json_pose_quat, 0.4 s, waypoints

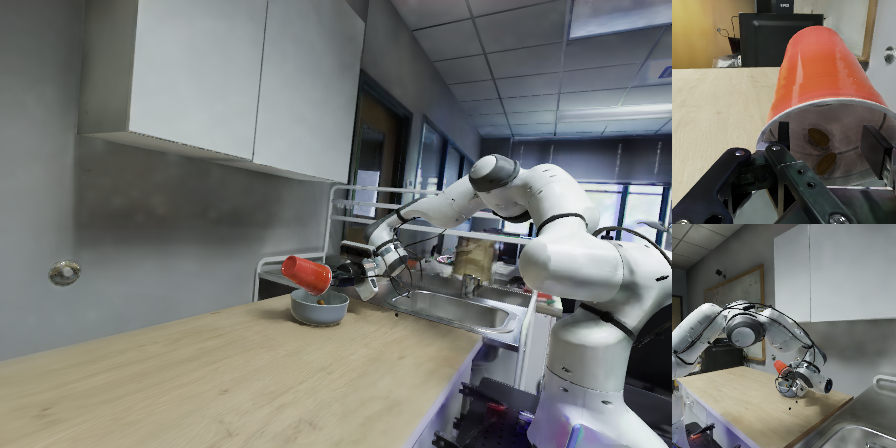R 621 -21 284, 23 97 -5, 97 -23 -1, 57. Camera 84 736 496, 54 -84 -5, -83 -54 10
{"arm": {"position": [0.621, -0.021, 0.284], "rotation": [0.432, -0.568, -0.447, -0.539], "gripper": 0.057}}

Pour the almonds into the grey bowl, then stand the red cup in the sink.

{"arm": {"position": [0.629, -0.028, 0.287], "rotation": [0.447, -0.544, -0.428, -0.567]}}
